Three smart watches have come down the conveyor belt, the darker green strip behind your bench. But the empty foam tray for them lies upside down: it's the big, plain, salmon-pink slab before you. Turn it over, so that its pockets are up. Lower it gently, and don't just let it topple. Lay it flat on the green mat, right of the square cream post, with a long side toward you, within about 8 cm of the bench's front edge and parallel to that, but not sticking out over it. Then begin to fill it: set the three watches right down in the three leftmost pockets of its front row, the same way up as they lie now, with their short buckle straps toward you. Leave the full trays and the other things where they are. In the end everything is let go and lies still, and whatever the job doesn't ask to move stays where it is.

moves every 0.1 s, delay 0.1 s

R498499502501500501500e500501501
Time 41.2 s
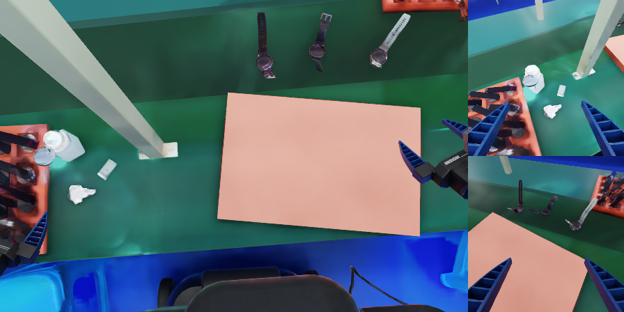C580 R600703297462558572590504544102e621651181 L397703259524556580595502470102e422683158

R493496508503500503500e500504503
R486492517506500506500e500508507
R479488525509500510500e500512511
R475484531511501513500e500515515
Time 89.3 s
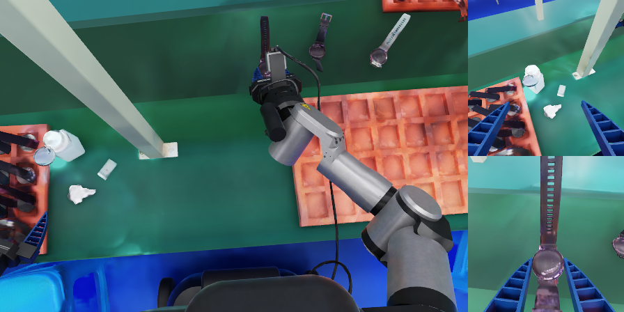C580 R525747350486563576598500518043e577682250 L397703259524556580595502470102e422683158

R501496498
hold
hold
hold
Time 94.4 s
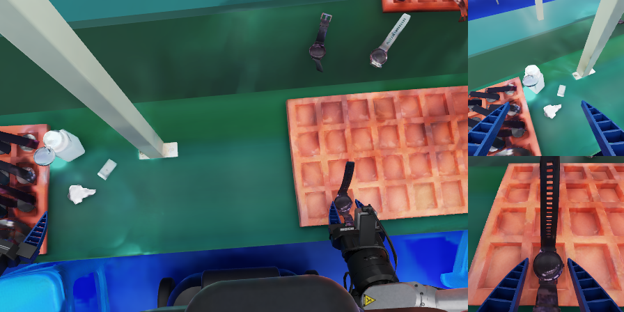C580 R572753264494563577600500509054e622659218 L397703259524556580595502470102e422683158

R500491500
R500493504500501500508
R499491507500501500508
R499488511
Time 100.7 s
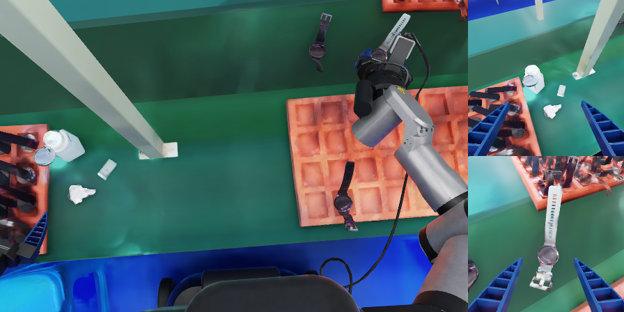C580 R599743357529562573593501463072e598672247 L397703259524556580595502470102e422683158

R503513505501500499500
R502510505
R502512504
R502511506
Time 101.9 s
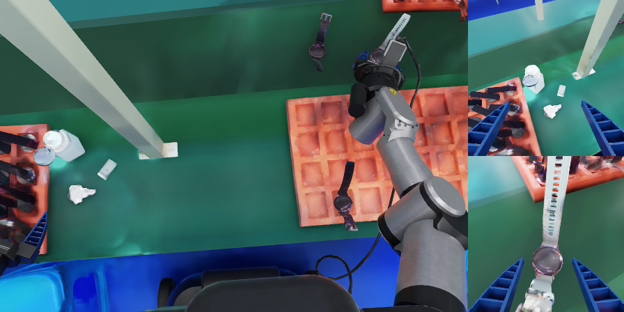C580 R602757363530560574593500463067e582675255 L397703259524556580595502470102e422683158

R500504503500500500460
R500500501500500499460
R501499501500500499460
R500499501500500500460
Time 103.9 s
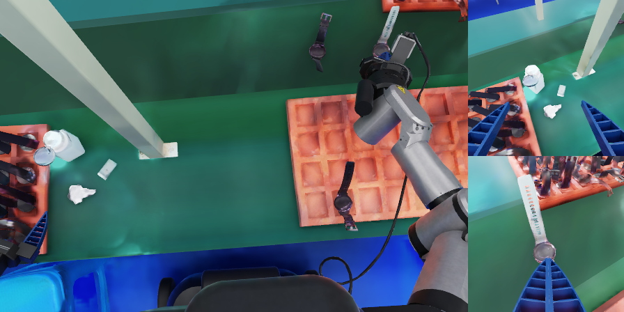C580 R602746359530560574593500463000e595673249 L397703259524556580595502470102e422683158

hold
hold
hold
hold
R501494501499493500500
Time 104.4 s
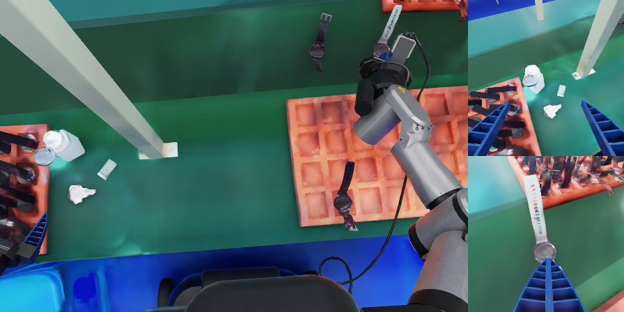C580 R602746359530560574593500463000e597672248 L397703259524556580595502470102e422683158

R501488501498486501500
R505490500499491500500
R505497500499493499540
R501501500498490500540
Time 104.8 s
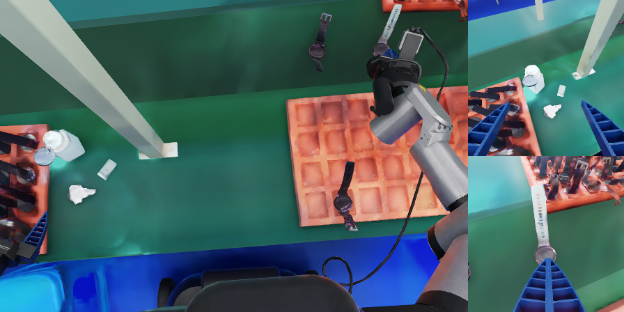C580 R601743360517562576597500478011e602668247 L397703259524556580595502470102e422683158

R509498501499490500540
R508498500500495499534
R505499499500499499520
R500501499499500500508
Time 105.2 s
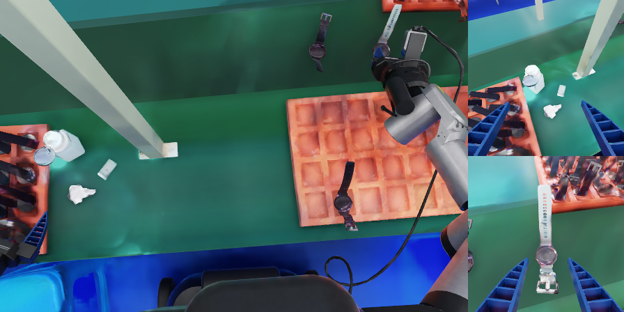C580 R603743360511563577599500486063e604665248 L397703259524556580595502470102e422683158

hold
hold
hold
hold
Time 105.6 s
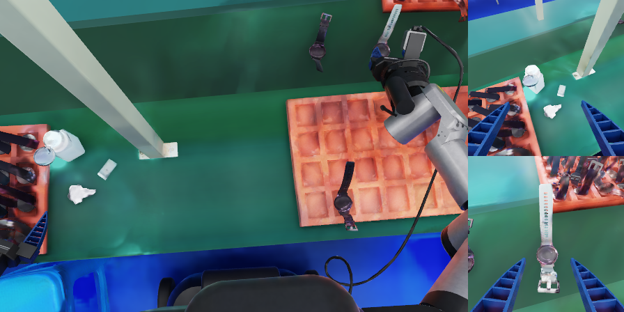C580 R603743360511563577599500486063e604665248 L397703259524556580595502470102e422683158

R501506500500499500489
R501512500500499500489
R498516500500499500493
R497515500
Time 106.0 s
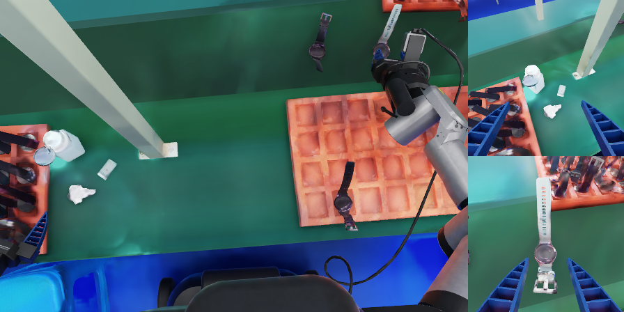C580 R604746360510563577599499487053e602666248 L397703259524556580595502470102e422683158

R498515500500499500500
R499514500
R498513500500499500493
R498512500500499501493
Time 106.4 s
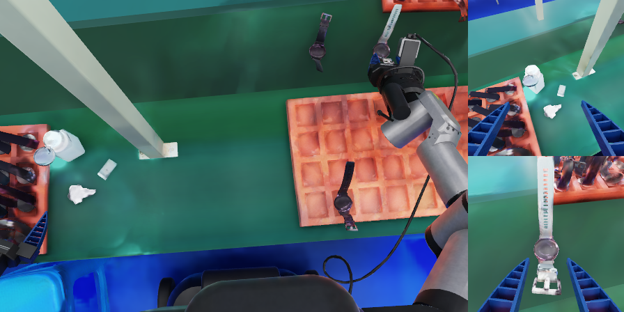C580 R604752360509563577599499489050e599669250 L397703259524556580595502470102e422683158

R498507500500500501460
R499502501500500500460
R498500501500500500468
R499500501500500500481
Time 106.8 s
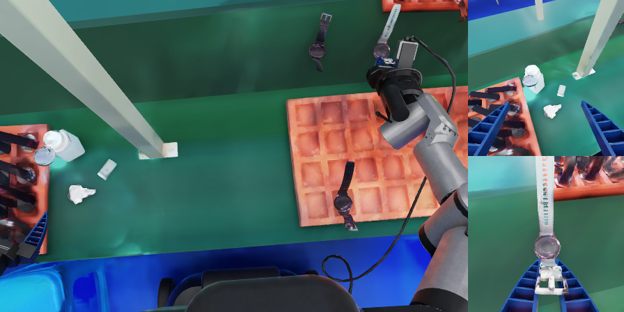C580 R604754360509563577599499489019e597670250 L397703259524556580595502470102e422683158

R498500501500500500481
R498500501500500500481
R497499497
R496498494500501500490
R497498491500503501490
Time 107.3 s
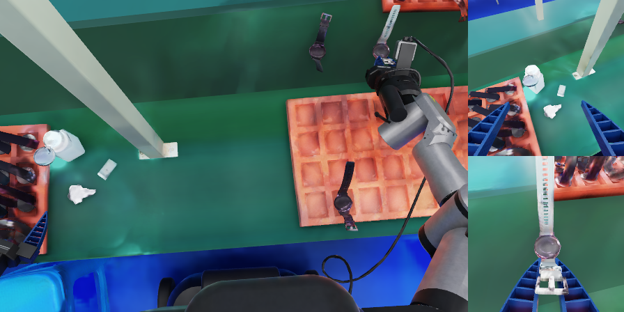C580 R603753359510563577599499488019e598670249 L397703259524556580595502470102e422683158

R497499491
R497500492500502500490
R498500493
R497499494500502500490
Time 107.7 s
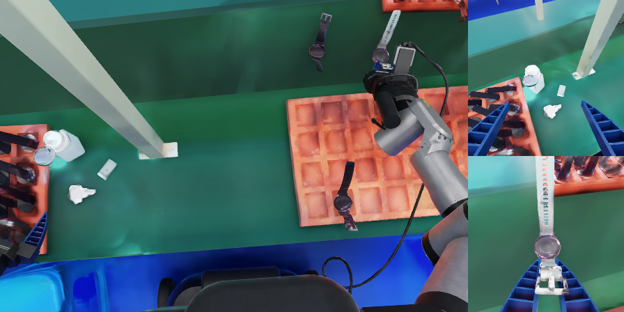C580 R602753356512563577599499485019e600672245 L397703259524556580595502470102e422683158

R498499494
R497499495500501501490
R499500495500502500490
R500499496
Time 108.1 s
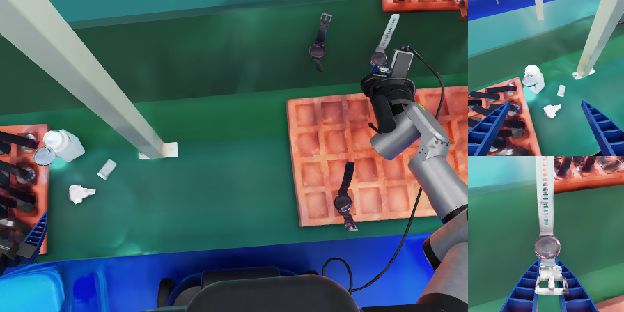C580 R601753353514563576598499482019e601673243 L397703259524556580595502470102e422683158

R497500496
R497500496500501500490
R499499495
R498500496501501500490
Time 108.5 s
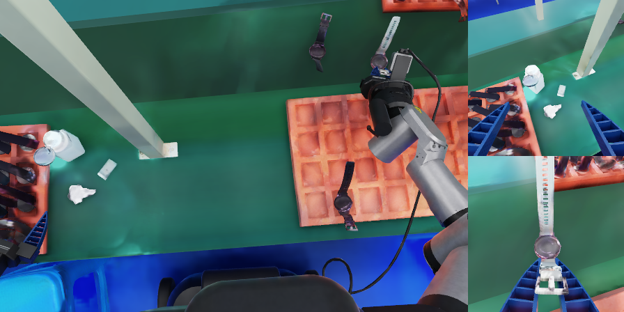C580 R600753351515563576598499481019e602674241 L397703259524556580595502470102e422683158

R499499498
R498501497500501501490
R498501496
R499501495500501500490
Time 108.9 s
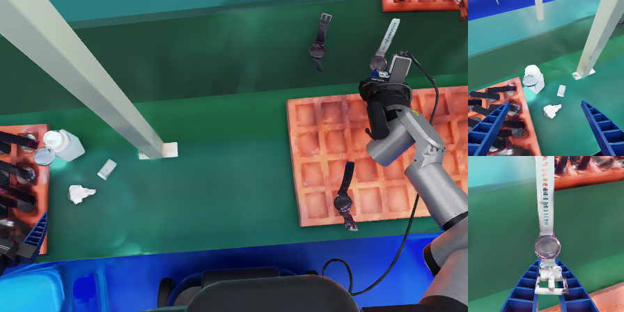C580 R600753350516563576598500480019e602675240 L397703259524556580595502470102e422683158

R499501496
R498500499500501500540
R499500500500501500540
R499499500500500500537
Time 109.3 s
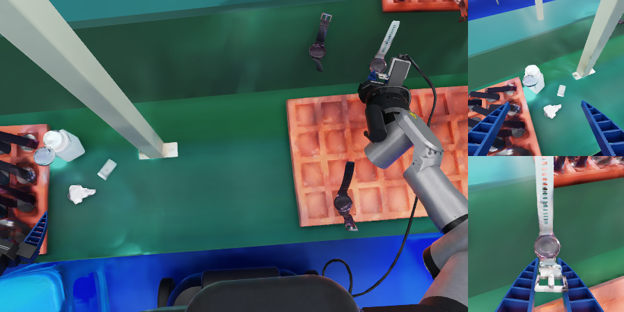C580 R600754349517563576598499479046e602675239 L397703259524556580595502470102e422683158

R500499500500500500517
hold
hold
hold
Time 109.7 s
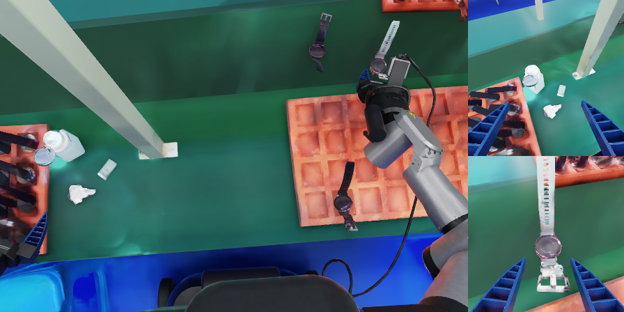C580 R599754349517563576598499479063e601675240 L397703259524556580595502470102e422683158

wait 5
R501503505500498500500
R502506510500496500500
R504508512500496500500
R503508512500496500500
R504508512500496499500
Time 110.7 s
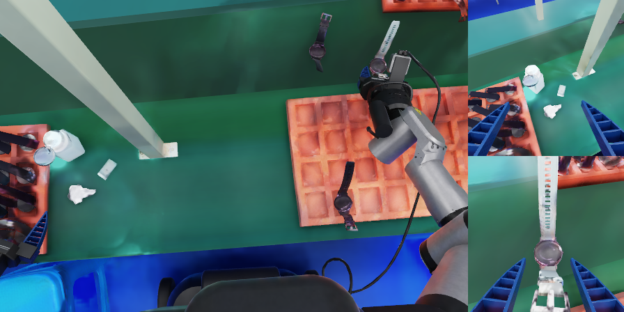C580 R600756354512563577599500484063e599674243 L397703259524556580595502470102e422683158

R503506511500496499500
R502505508
R501506508
R499505505500500500460
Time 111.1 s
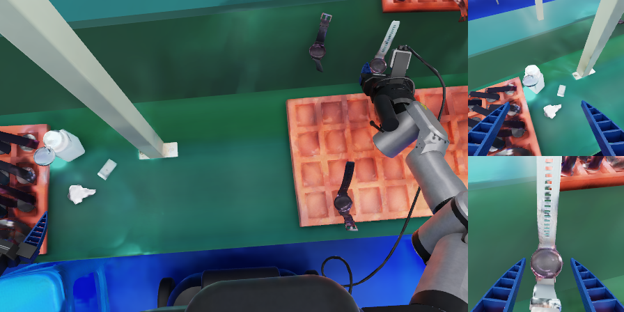C580 R602759357510563577599499488063e596674248 L397703259524556580595502470102e422683158

R499501502500500500460
R499500500500500500460
R499500500500500500460
R499500500500500500460
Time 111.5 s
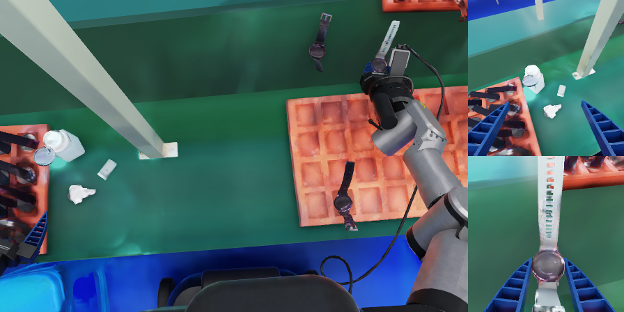C580 R601759358510563577599499487044e594674249 L397703259524556580595502470102e422683158

R500500500500500500460
R500494499
R500488497
R500491498
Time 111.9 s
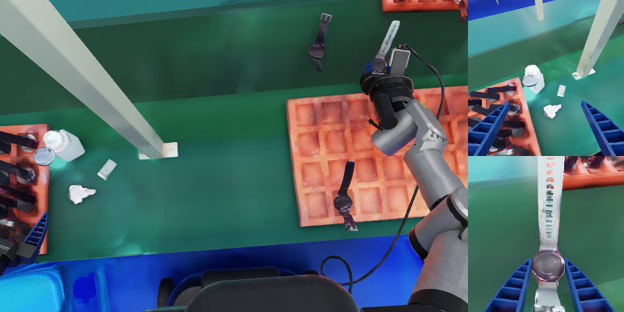C580 R601757357510563577599499487044e596673248 L397703259524556580595502470102e422683158

R500493495
R500491492
R501489490
R500489490
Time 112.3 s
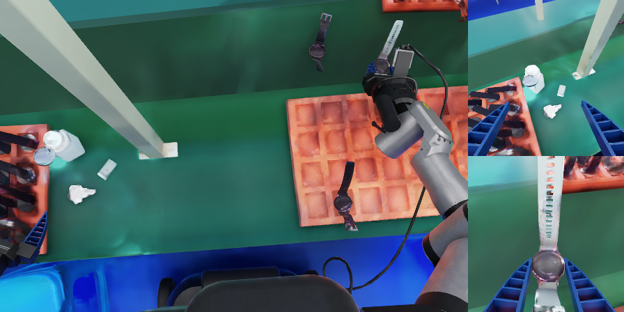C580 R601753354510563577599499487044e601672244 L397703259524556580595502470102e422683158

R500492492
R501491493
R501490491
R501488490
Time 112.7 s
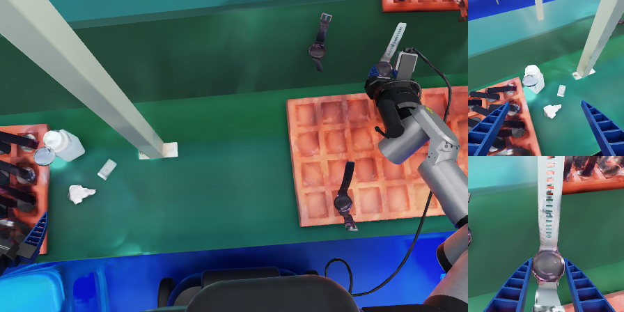C580 R602750351510563577599500487044e606670240 L397703259524556580595502470102e422683158

R500489490
R501491492
R501491492
R501490491
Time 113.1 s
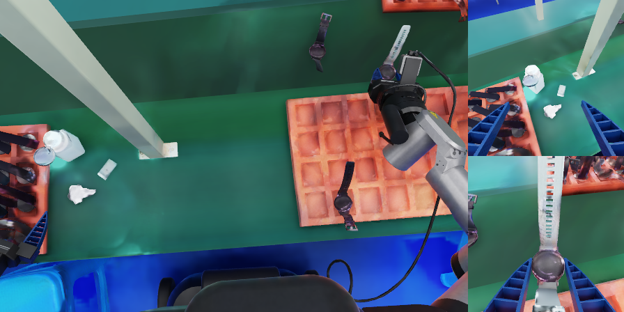C580 R602746347510563577599500487044e611667236 L397703259524556580595502470102e422683158

R500489491
R501489490
R501491492
R501491492
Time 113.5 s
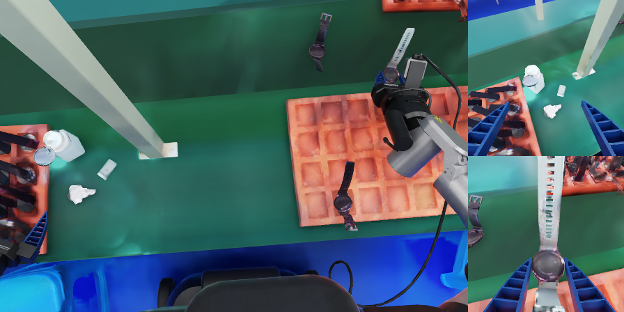C580 R602742343510563577599500487044e614665233 L397703259524556580595502470102e422683158

R500490491
R501489491
R501489490
R501491492
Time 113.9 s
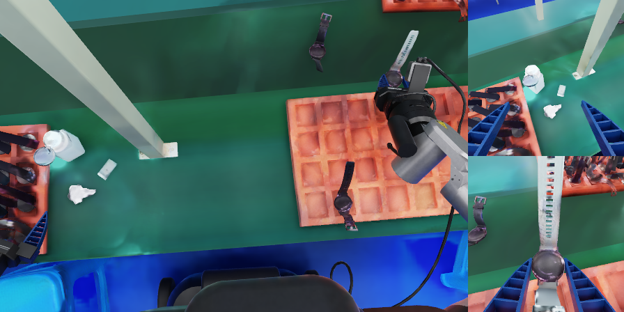C580 R602738340510563577599500487044e617662230 L397703259524556580595502470102e422683158

R500495496
hold
hold
hold
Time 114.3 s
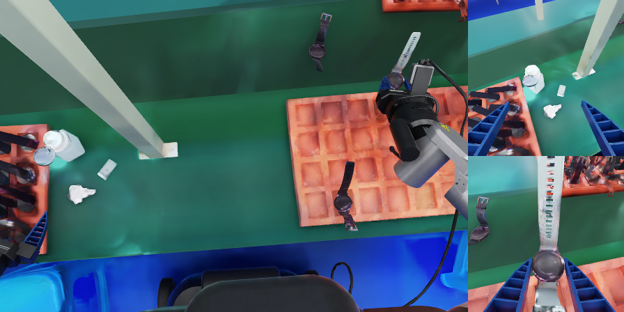C580 R603736339510563577599499487044e618661228 L397703259524556580595502470102e422683158

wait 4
R500502498e500500499
R500505493500499500490e501502494
R498511484500498500490e502505486
R496516475501497500490e502507479
R493520466501496501490e502508472
